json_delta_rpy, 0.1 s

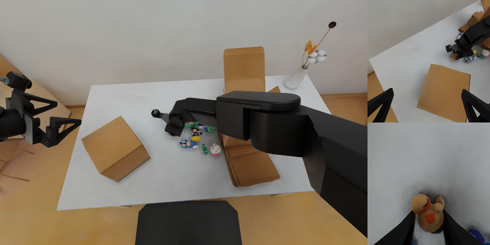R 550 68 20, 6 18 -98, 94 -33 -1, 37. L 452 336 314, 63 -43 -64, -57 -82 0, 99. Base. Camera 220 24 672, 50 0 -87, 0 -100 0

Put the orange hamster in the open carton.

{"right": {"position": {"x": -3.0, "y": -3.0, "z": 1.0}, "rotation": {"roll": -0.4, "pitch": 0.2, "yaw": 0.2}, "grip": 0.32}}
